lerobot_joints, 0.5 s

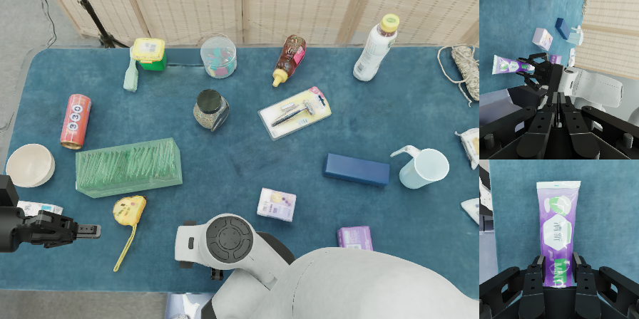R joints 23 14 24 -154 -4 173 -82, 279 88 46, 1 15 -99, 100 -6 0, 30. L joints 19 -7 24 -145 -40 83 1, 301 297 270, -1 -93 -38, 23 -37 90, 1. Camera 229 13 870, 32 2 -95, -2 -100 -3
{"right_j1.pos": 22.8, "right_j2.pos": 13.8, "right_j3.pos": 23.9, "right_j4.pos": -153.5, "right_j5.pos": -3.6, "right_j6.pos": 172.7, "right_j7.pos": -82.1, "right_grip.pos": 35, "left_j1.pos": 19.4, "left_j2.pos": -7.3, "left_j3.pos": 24.3, "left_j4.pos": -145.3, "left_j5.pos": -40.5, "left_j6.pos": 83.4, "left_j7.pos": 1.5, "left_grip.pos": 1}

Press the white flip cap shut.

{"right_j1.pos": 26.5, "right_j2.pos": 17.6, "right_j3.pos": 19.3, "right_j4.pos": -152.8, "right_j5.pos": -6.8, "right_j6.pos": 176.0, "right_j7.pos": -79.9, "right_grip.pos": 0, "left_j1.pos": 19.4, "left_j2.pos": -7.2, "left_j3.pos": 24.3, "left_j4.pos": -145.3, "left_j5.pos": -40.5, "left_j6.pos": 83.4, "left_j7.pos": 1.5, "left_grip.pos": 0}
